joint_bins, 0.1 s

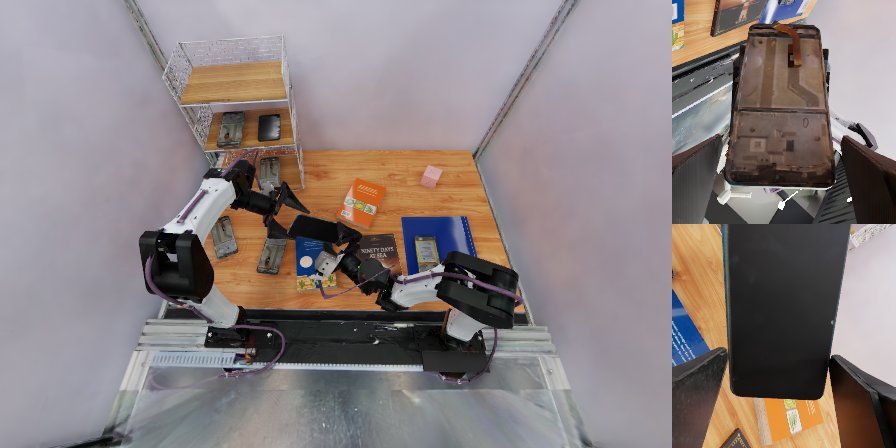R joints 66 96 28 68 23 -50, 256 36 171, 73 69 2, 43 -47 77, 76. L joints -4 95 77 -68 57 -34, 267 131 224, -2 -85 -53, 47 -48 74, 84. Camera -114 11 864, 51 2 -86, 2 -100 -1

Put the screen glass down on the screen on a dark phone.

128 128 128 128 128 128 185 128 128 128 127 128 128 255
